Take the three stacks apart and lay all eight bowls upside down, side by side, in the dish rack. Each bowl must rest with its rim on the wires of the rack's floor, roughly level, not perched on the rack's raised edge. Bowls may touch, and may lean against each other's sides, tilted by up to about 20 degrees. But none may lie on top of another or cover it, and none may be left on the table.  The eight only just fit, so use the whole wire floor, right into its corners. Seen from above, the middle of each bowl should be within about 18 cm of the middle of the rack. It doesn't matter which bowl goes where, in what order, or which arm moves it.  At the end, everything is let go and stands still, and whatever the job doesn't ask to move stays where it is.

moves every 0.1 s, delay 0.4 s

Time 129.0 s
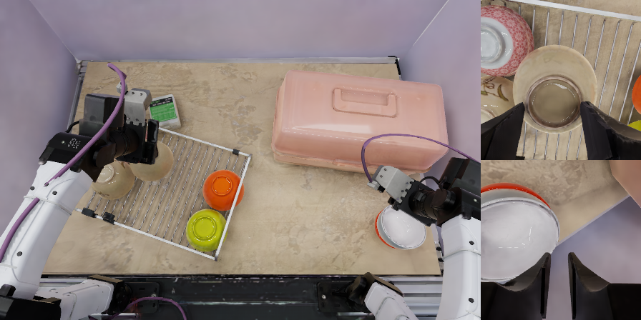C571 R606684282506595529552472580018 L437669315509585552598501482059

R503510500503501502500 L498520494506501498490
R504515501505501504500 L498529493505501498490
R505515503508501505500 L498532492503501499490
R505514508509500505500 L499525499503500499490
R504512512510498504500 L500521502504500498490
R502510514508497503500 L500519500503500498490
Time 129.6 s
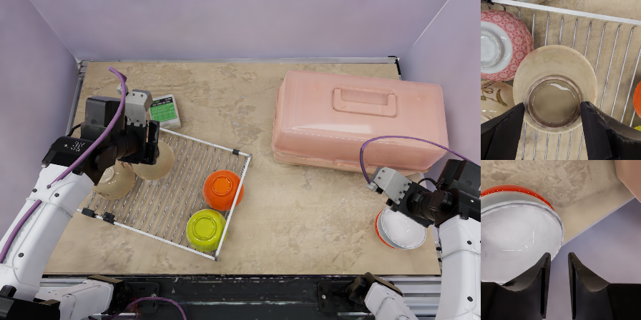C571 R606687281505596529553473580018 L437672315510583554598501481059

R502509513507497502500 L499518498
R502507511505497501500 L499514497
R502505509504497501500 L498512497
R502502508503498501500 L498510496
R501500506503498501500 L498510496
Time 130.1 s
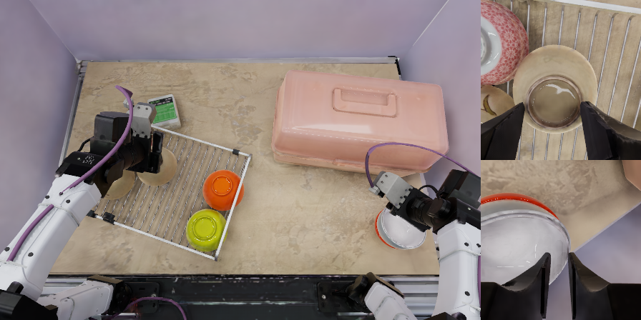C571 R607693281502594533557472577018 L437681315510582556598501481059

R500500505503498501500 L498510495
R500499504503498501500 L497509495
R499499504503498501500 L498509495
R499499503502498501500 L497509494
R499499502502499501493 L497506494499500500514
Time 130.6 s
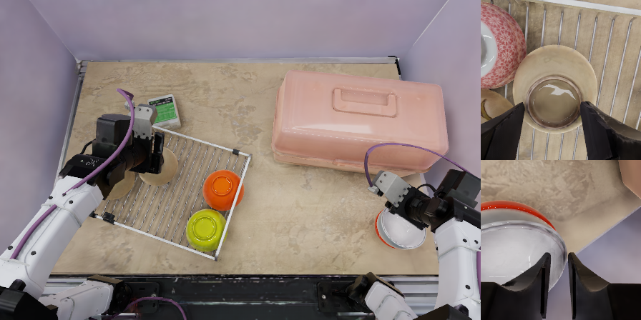C571 R608695283502594535556470577018 L438682315510581557598501481059

R499499501501499501493 L498501496499500500510
R500499501500500500483 L498494497499500500509
R500499501500500500487 L498492494
R500497501497500502492 L498485493497499500500
R501496500494500504492 L498476493497499500500
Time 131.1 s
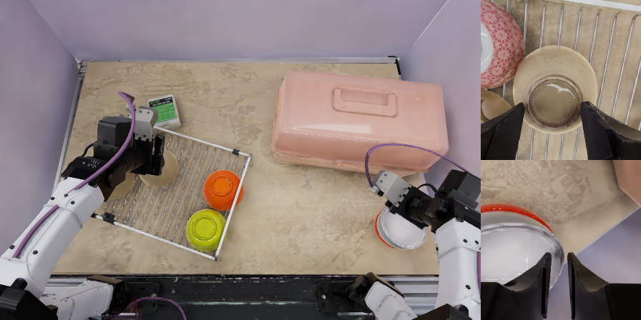C571 R608695283500593537555469577015 L437684315511581558598501481064

R500493500489500508492 L498474493497499498500
R500491499485500510492 L498478491497498495500
R499487498483500512492 L499485488496497491500
R499483497482500512493 L501488486496497487500
R498478496481500513493 L505487487497496484500
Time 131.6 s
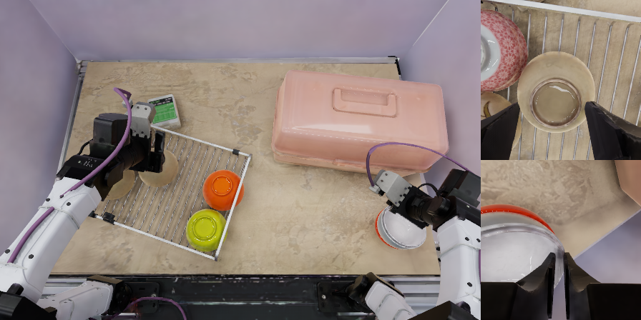C571 R607695284498594535556473578009 L438679317511579560598501481069

R498475495481499514495 L508486487497496483500
R497471494481500513500 L511488486497497482500
R497468493482500512500 L513491485496497481500
R495462491486500510497 L514494485496497480500
R494457490488500508497 L515496485496497480500
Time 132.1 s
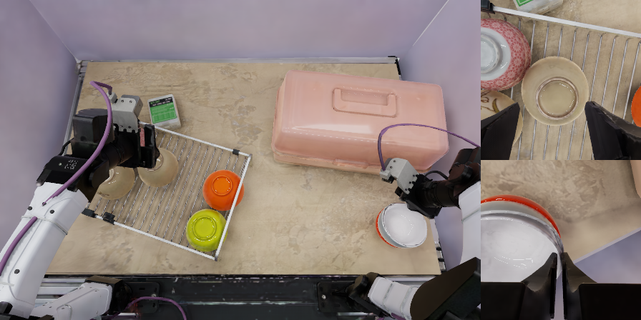C571 R608692285483598514558498581005 L436671317517575564598492484069

R490453484492504505497 L516499484496498480500
R488450482495509503497 L517499485495498480500
R479453480499516502497 L517499486496499480500
R471452480503523501497 L518498486496499479500
R463454481507527501497 L518499486495500479500
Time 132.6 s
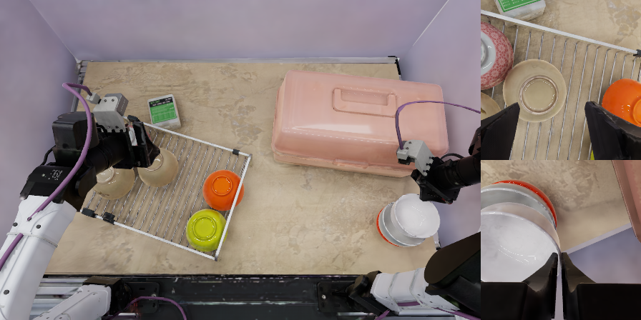C571 R611681289476597504557511581004 L439665315528568568596474486069

R458458483509529502497 L518498486495500479500
R453469485509529507497 L519497487495501479505
R451480487509529511497 L519498486495501479505
R453487490510528514497 L519499486494501479506
R454488494512527516497 L519498486494502479500
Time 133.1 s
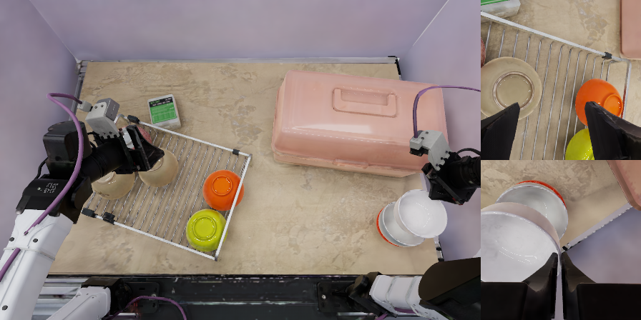C571 R607666286479597515571504570004 L443663312540560569589456487069

R454489498513526518497 L518498487494502479500
R454490501513524520497 L518498487494503479500
R452492503513522523497 L518498487493504479500
R452494505512521525497 L519497487493505479500
R451494507511519528497 L519497487493505480500
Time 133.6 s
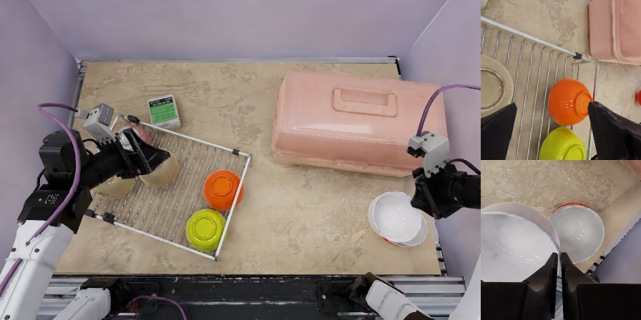C571 R591660281478592534588504547004 L449660309552550569578439487075

R450494509511517529497 L519498486493505480500
R449494511510515531497 L518497486493506480505
R448494512509513532497 L518497486493507480505
R447493513508511534497 L518497487492508481505
R446492515507510534497 L518497487492508481500
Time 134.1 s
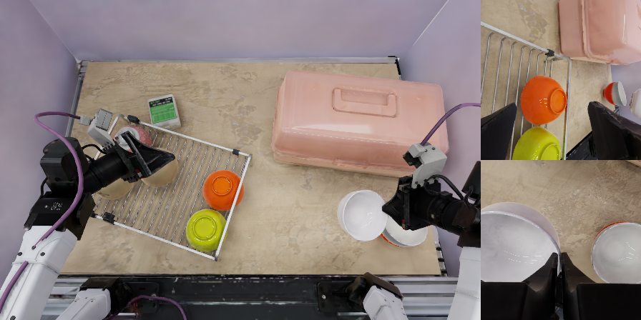C571 R575660279469581551595520526004 L454659307563540567563424486075

R446491516506508535497 L518498487491509482500
R445489517505507535497 L518500487490509482500
R460484517505505527497 L514503489490508486500
R461481518504504527497 L515504489490509487500
R459480520504504528497 L516503488490510487500
